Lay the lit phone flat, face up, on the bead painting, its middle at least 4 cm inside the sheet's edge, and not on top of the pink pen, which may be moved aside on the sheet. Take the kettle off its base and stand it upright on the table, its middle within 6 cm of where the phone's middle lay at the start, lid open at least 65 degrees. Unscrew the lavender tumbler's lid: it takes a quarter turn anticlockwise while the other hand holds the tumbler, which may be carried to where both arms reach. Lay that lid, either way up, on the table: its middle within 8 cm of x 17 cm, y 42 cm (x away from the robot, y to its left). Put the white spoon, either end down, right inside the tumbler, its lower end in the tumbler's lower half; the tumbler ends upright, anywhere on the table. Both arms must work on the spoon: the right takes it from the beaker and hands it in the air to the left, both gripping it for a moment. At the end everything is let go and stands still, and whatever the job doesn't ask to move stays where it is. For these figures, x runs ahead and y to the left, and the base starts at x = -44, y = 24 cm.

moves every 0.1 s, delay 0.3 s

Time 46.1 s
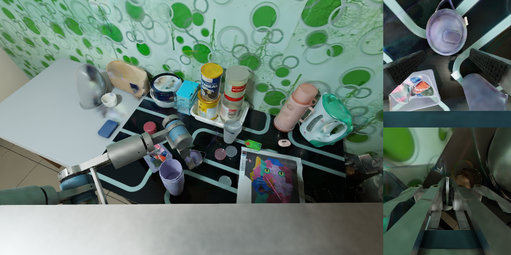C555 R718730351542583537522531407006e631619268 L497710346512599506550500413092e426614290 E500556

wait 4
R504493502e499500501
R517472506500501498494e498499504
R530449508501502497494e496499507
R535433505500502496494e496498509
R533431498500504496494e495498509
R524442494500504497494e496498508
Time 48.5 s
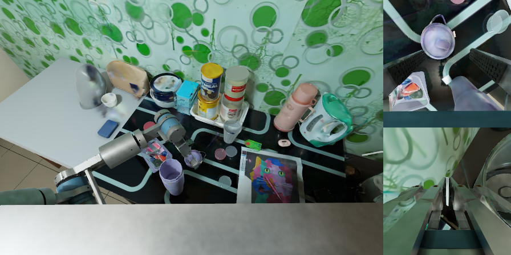C555 R737693351551579534518529406006e629618273 L504702342529596499558482421092e422617288 E500556

L495413519492483471500e477513481
L484415520496485474500e480511482
L477425517498488479500e483509483
L477443512500491485500e487506488
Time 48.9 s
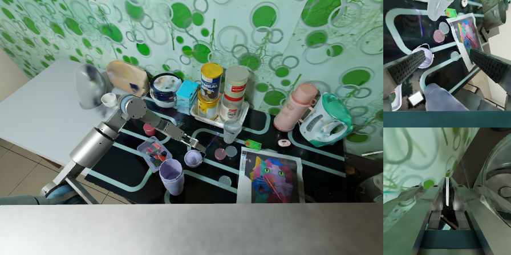C555 R737693351551579534518529406006e629618273 L510665346572569499558438447092e412623281 E500556

L485466506501495491500e492504492
L494488501500499496500e497501497
hold
hold
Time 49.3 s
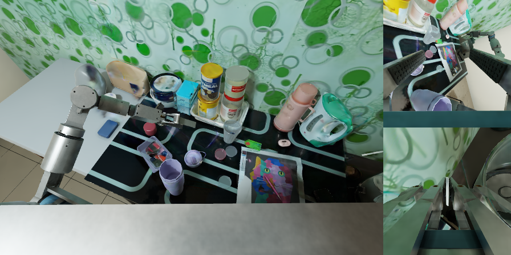C555 R737693351551579534518529406006e629618273 L502639352586550509549426454092e407625276 E500556

hold
hold
R497499499500500501494e499501499
R488498496501502504494e495505496
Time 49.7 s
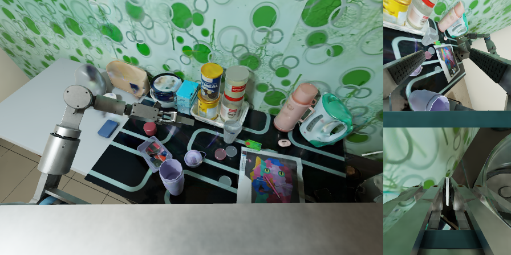C555 R737693351551579534518529406006e629618273 L502639352586549509548425455092e406626275 E500556

R475497493502503507494e489509493
R462495490503504509494e483513489
R449493490503504512494e479515487
R439491490503503513494e477515485
R433486489503502513494e476515483
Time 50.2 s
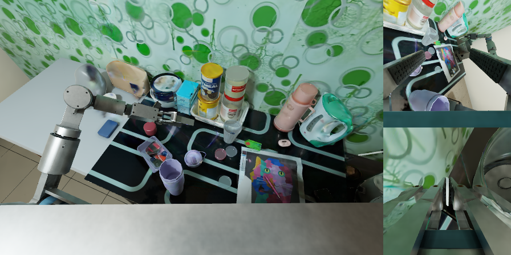C555 R730692349546582534512532406006e626620271 L502639352586549509548425455092e406626275 E500556

R429486489503501513494e477513482
R429486489503500513494e478512483
R436487488501499511494e481509485
R450489490500499508494e486506489
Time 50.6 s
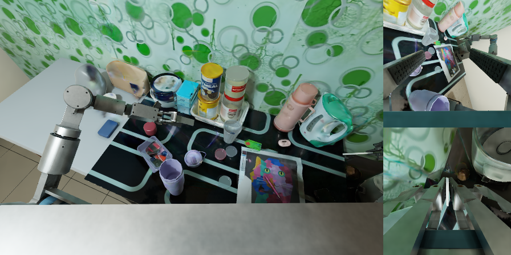C555 R704687345531588537501538408006e617626265 L502639352586549509548425455092e406626275 E500556

R469494494500499505494e491504493
R488498497e496502497
R498500499
hold
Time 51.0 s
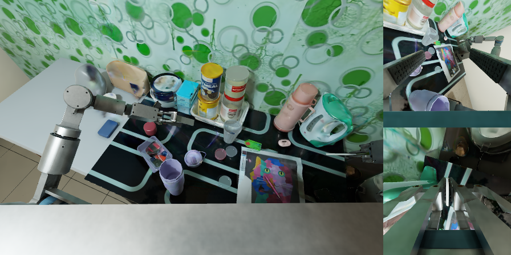C555 R680681340518591538496540408006e610630259 L502639352586549509548425455092e406626275 E500556

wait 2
R481503508502499503494e493502499
R428510529505495512494e476504498
R362513547507491523494e457505497
R308503550508488531494e442503493
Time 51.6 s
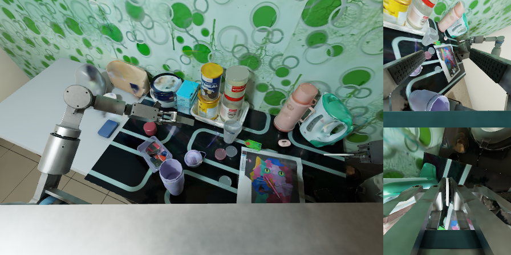C555 R676682341516591540495541409006e605630258 L502639352586549509548425455092e406626275 E500556

R374498528505492520494e461501494
R364483517504491523494e459498493
R400484512503494517494e471498495
R366468504503490523494e460494492
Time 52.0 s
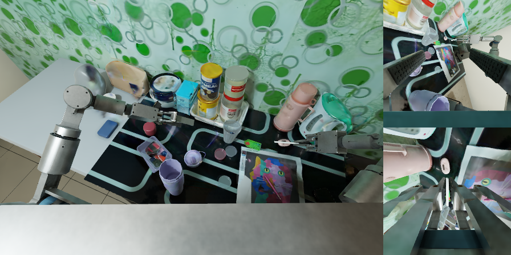C555 R614684358478585547492547412006e589631257 L501639352586549509548425455092e406626275 E500556

R329445496502488532494e449490489
R387460494502491521494e466493493
R421464489501494515494e475493493
R431466488500494513494e479494494
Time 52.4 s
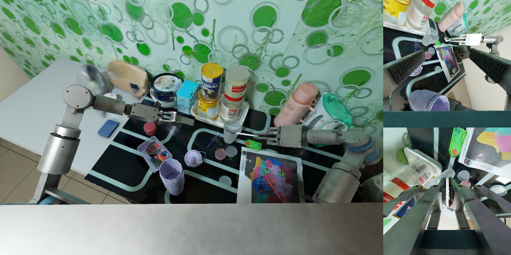C555 R565672361449572547486547413006e577630254 L502639352586549509548425455092e406626275 E500556

R461480493500496507494e489496498
R494497499
hold
hold
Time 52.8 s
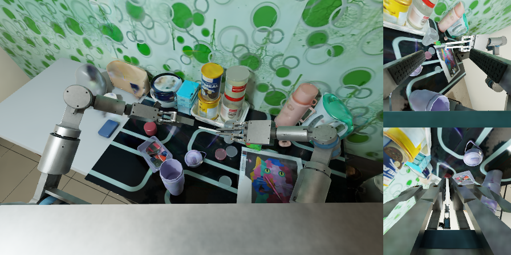C555 R529657356429558540485543411006e565627251 L502639352586549509548425455092e406626275 E500556

hold
L510508502e505501500
L528522505e515501499
L530525504e516501499
L516513501e508501499
L504502501
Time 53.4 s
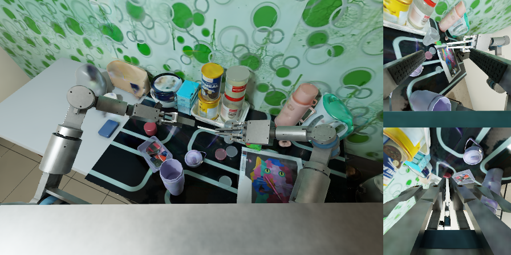C555 R529657356429558540485543411006e564627251 L506644353586550509548425454092e407626275 E500556

L500500500
hold
hold
hold
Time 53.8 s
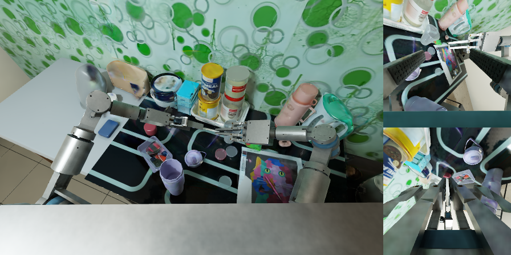C555 R529657356429558540485543411006e564627251 L510648353586550508548425455092e411626275 E500556

L500500500500500500460
L500500500500500500460
L500500500500500500460
L500500500500500500460
L500500500500500500460
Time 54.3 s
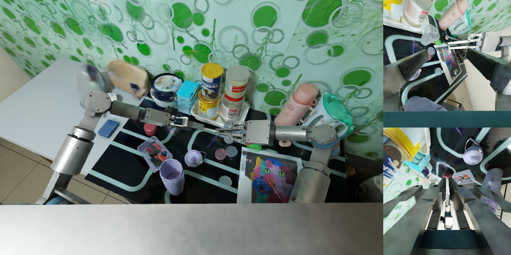C555 R529657356429558540485543411006e564627251 L510648353586550508548425455063e411626275 E500556

L500500500500500500468
L500500500500500500487
hold
hold
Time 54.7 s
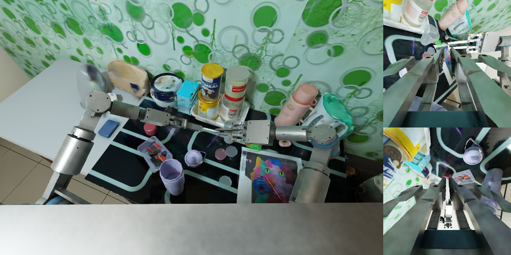C555 R530657356429558541485543411006e564627251 L511647353586550508548425455005e411626275 E500556

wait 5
R500500500500500500540
R500500500500500500540
R500500500500500500536
R501500500500500500517
R501500500500500500505
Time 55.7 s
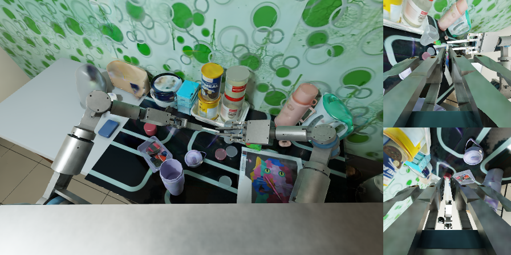C555 R530657356429558541485543411023e564627251 L511647353586550508548425455005e411626275 E500556

hold
hold
hold
hold
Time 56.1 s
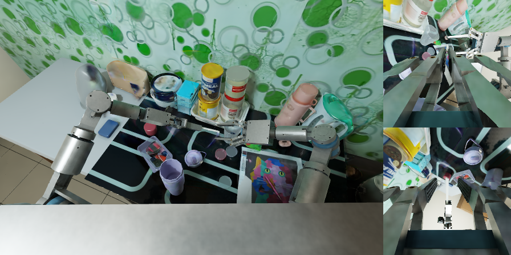C555 R530657356429558540485543411049e564627251 L511647353586550508548425455005e411626276 E500556

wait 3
L500494499500501501496e500498504
L498478495502504504496e499493514
L493460491504507507496e496485526
L486449487506509511496e494477536
L478446484508509515496e494470541
L470448484509507517496e494466541
L464454486510504518496e493464538
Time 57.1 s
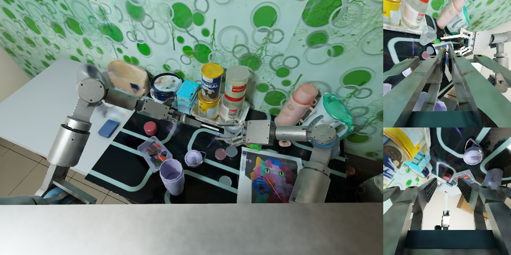C555 R530657356429558540485543411049e565627251 L509635350583556504550430449005e410621283 E500556

L463463490510501517496e494465532
L468473495508500514496e496471524
L479484498505500509496e498481515
L492493499502500503496e499493506
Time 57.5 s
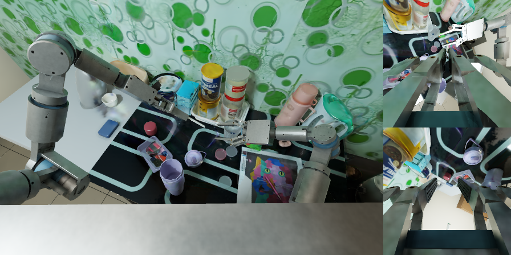C555 R530657356429558540485543411049e565627251 L496615343566574506561451438005e407608298 E500556

hold
hold
hold
hold
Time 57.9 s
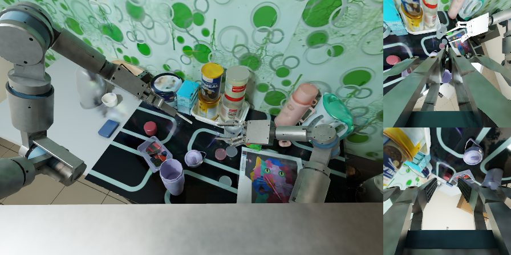C555 R530657356429558540485543411049e565627251 L488609342558581511566462435005e407601304 E500556

L503508491499502504496e507499501
L507526468495507514496e524497503
L506540446493513525496e544493504
L498538439495516532496e556489502
L488526447500515534496e558486499
L484510464505512529496e549485497
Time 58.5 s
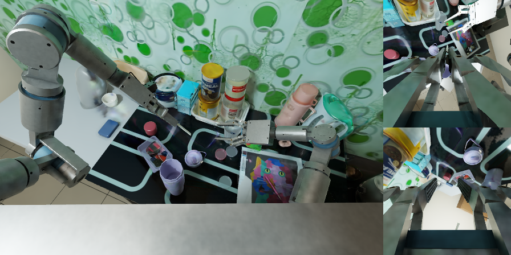C555 R530657356429558540485543411049e565627251 L489617333546589503566468432005e413600305 E500556

L488501481505508518496e532489497
L495499494502503507496e513496498
hold
hold
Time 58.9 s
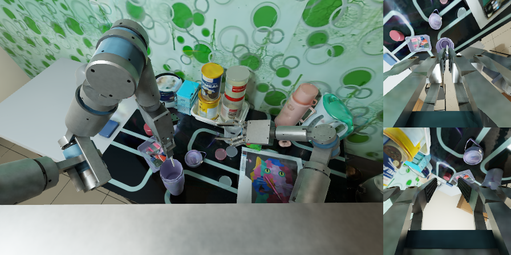C555 R530657356429558540485543411049e565627251 L485626314504600499560497420005e433595305 E500556

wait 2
L502513501e496507497
L505544504498498499496e484525489
L504580506498497499496e471543478
L498599504e465550469
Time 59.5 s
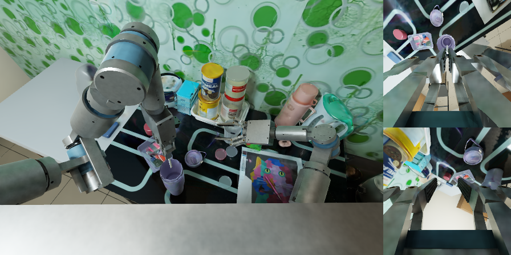C555 R530657356429558540485543411049e565627251 L485627313500600500559500419005e434598302 E500556

L491592499501501501496e468543468
L491564497502502502496e478528476
L495524498e493510490
L499505499
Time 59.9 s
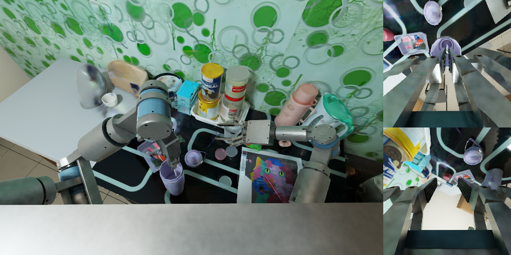C555 R530657356429558540485543411049e565627251 L484664315501600499560499420005e425611295 E500556

hold
hold
hold
L502515501e498505494
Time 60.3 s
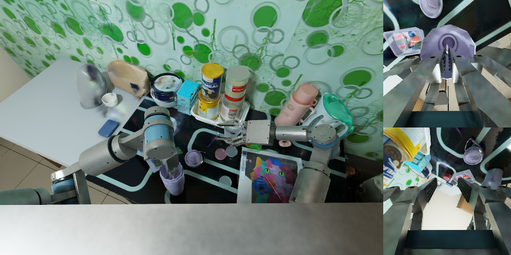C555 R530657356429558540485543411049e565627251 L482671314499600500560501420005e420617289 E500556

L502544501e494515482
L500550499e493517479
L499527498e496509489
L500506499
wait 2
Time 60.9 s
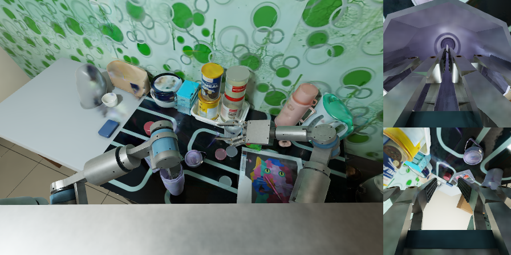C555 R530657356429558540485543411049e565627251 L483685314499600500560500420005e419621284 E500556

hold
L500500500500500500514
L501500500500500500505
hold
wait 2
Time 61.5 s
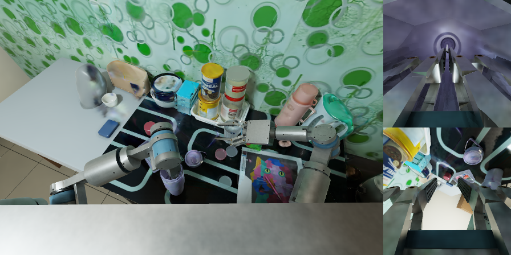C555 R530657356429558540485543411049e565627251 L483685314499600500559500420010e418621284 E500556

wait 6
L500491500e502498503
L500468500e507492509
L498443500e514486515
L494429499501501500500e519482518
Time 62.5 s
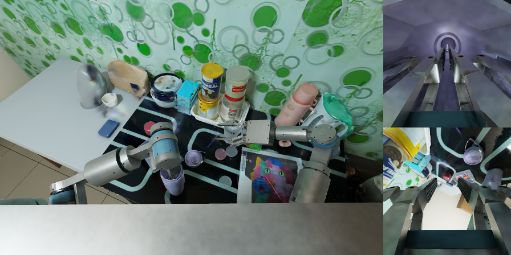C555 R530657356429558540485543411049e565627251 L483685314499600500559501420009e419621284 E500556

L489431498503502501500e519481518
L487440498503503501500e517482515
L490462499502502501500e511488510
L496485500e505495504
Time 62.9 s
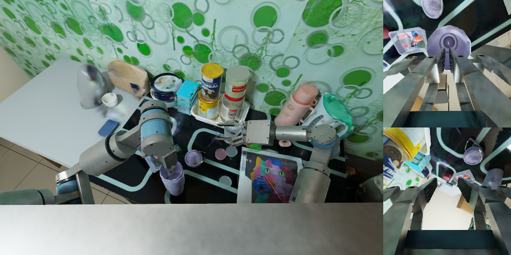C555 R530657356429558540485543411049e565627251 L480657314498600502559503419009e425615290 E500556

L500498500
hold
hold
hold
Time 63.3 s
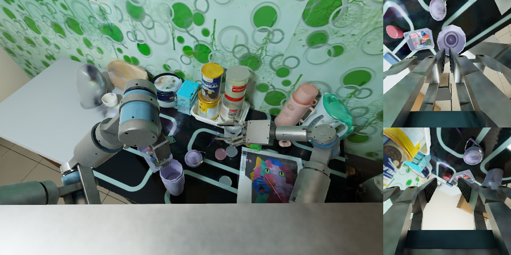C555 R530657356429558540485543411049e565627252 L478647313498600504557505418009e428611294 E500556

R500502500500498497500e503501504
R504505497499493489500e510502513
R515510496498490478500e519502526
R536513499497490468500e527500535
R562511503496493460500e535497544
R585502509497499457500e538493545
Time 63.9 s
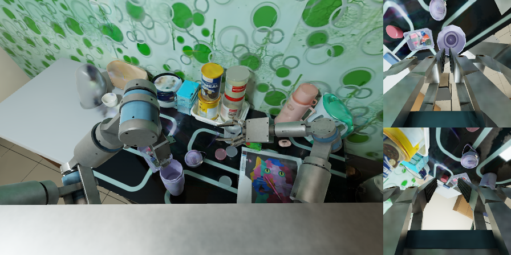C555 R532660354437570533500543410049e570627258 L478647313498600504557505418009e428611294 E500556

R599489512498505456500e538489544
R598477512500509461500e535487539
R581473509501510470500e528488529
R550480505501508482500e517492517
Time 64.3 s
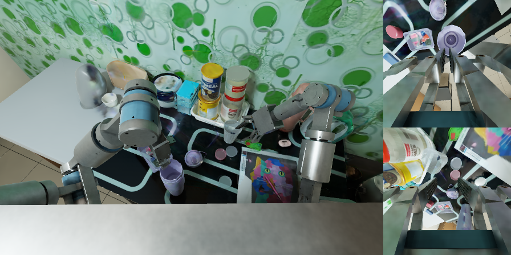C555 R565661356489596527526529408049e583625273 L478647313498600504557505418009e428611294 E500556

R518491502501503494500e507497506
R504498500
hold
hold
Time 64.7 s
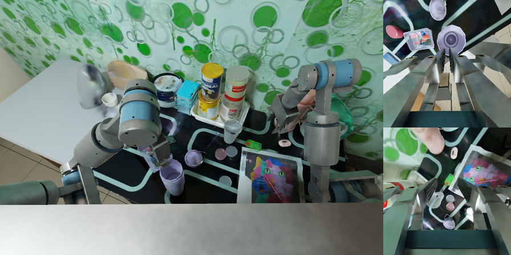C555 R587653359520594528523523406049e591621283 L478647313498600504557505418009e428611294 E500556

hold
R508507500500502497500e502502498
R531523500498506488500e508505494
R561539498497510476500e515509489
R588544494498512466500e521512483
R606538491499509458500e526513479
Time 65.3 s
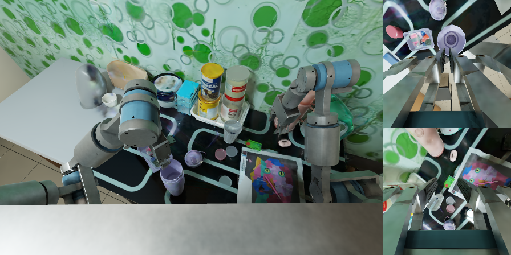C555 R591655360524593527522522405049e593622282 L478647313498600504557505418009e428611294 E500556

R611523491500503453500e528512477
R603505494501497453500e528510476
R583493499501492459500e526508478
R558489502500490468500e521505482
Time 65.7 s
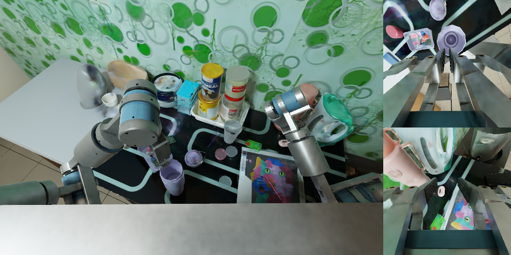C555 R629671358572567520516512402049e602626275 L478647313498600504557505418009e428611294 E500556

R532492502499493481500e513503489
R511497501499497493500e504501496
R502500500
hold
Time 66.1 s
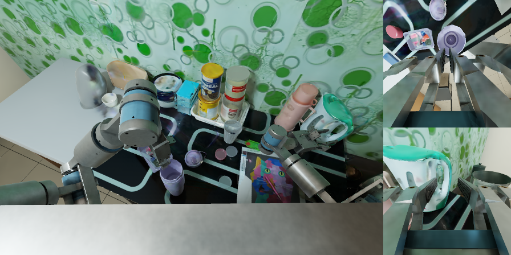C555 R660670357593521528529501404049e611629267 L478647313498600504557505418009e428611294 E500556

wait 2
R518503507e505497505
R553508518500501500500e515492512
R561508518500502500500e516490514
R532503508e508495508
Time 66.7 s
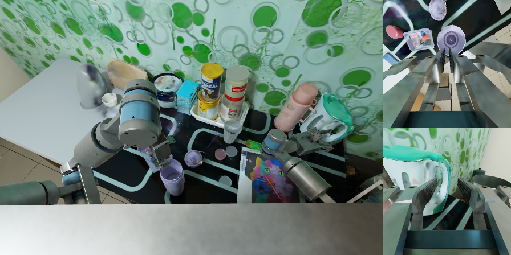C555 R664670359594518531531500405049e613629267 L478647313498600504557505418009e428611294 E500556

R507501501
hold
hold
hold
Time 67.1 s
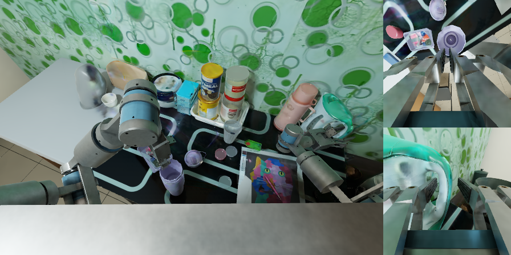C555 R681671363594517528529499404049e618627269 L478647313498600504557505418009e428611294 E500556

R500500500500500500460
R500500500500500500460
R500500500500500500463
R500500500500501500473
R500500500500500500473
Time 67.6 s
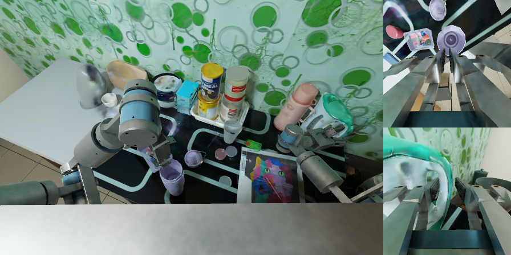C555 R680672363594517529529500404028e618627270 L478647313498600504557505418009e428611294 E500556

R499500501500500500473
hold
hold
hold
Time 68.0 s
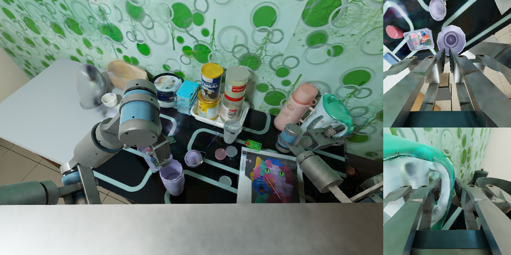C555 R680671363594517528529499404028e618627269 L478647313498600504557505418009e428611294 E500556

hold
R500499497e501501497
R498496488e506503489
R496492477e511505481
R495489468500501499490e513506475
R495486462e515505471
R495484461e516504470
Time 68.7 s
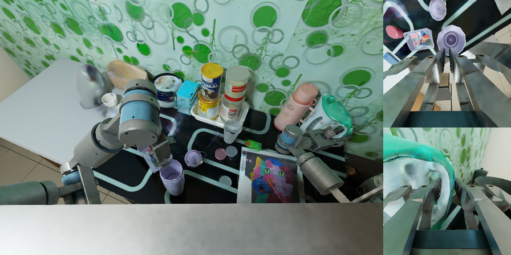C555 R678671360594518528529499404028e619628266 L478647313498600504557505418009e428611294 E500556

R496484462501501500490e514502472
R497486469e511501478
R498491481e506500488
R499497493e502500497
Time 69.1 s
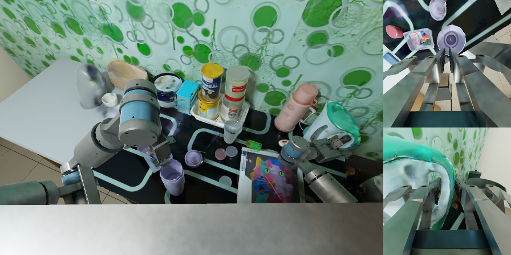C555 R675665343594518527528498404028e626630254 L478647313498600504557505418009e428611294 E500556

R500499498
hold
hold
hold
